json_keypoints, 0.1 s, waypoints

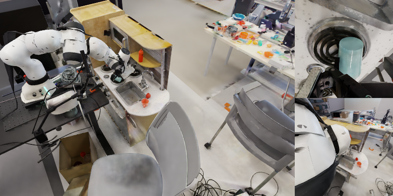R 527 23 53, -18 33 -93, -90 -44 2, 78. Camera 96 -1190 1118, 36 59 -72, 85 -53 0
{"arm": {"points": [548.6, -16.1, 164.3, 570.8, 44.8, 52.1, 482.8, 2.1, 54.2]}}

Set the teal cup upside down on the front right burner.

{"arm": {"points": [567.0, -25.2, 143.4, 585.0, 56.1, 44.3, 495.5, 17.3, 44.1]}}
